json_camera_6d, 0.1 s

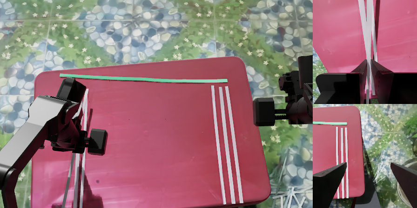R 306 21 847, 0 6 100, 100 -2 0, 85. L -217 116 942, -1 41 91, 99 10 -3, 5. Camera 957, 0 -38 -93
{"right": {"position": [0.306, 0.021, 0.847], "rotation": [-0.025, -0.998, 0.063, 1.000, -0.025, 0.002], "gripper": 0.085}, "left": {"position": [-0.217, 0.116, 0.942], "rotation": [0.108, -0.906, 0.409, 0.994, 0.103, -0.034], "gripper": 0.005}}

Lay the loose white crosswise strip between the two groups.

{"right": {"position": [0.307, 0.021, 0.847], "rotation": [-0.025, -0.998, 0.063, 1.000, -0.025, 0.002], "gripper": 0.086}, "left": {"position": [-0.170, 0.098, 0.947], "rotation": [0.430, -0.821, 0.376, 0.902, 0.402, -0.155], "gripper": 0.002}}
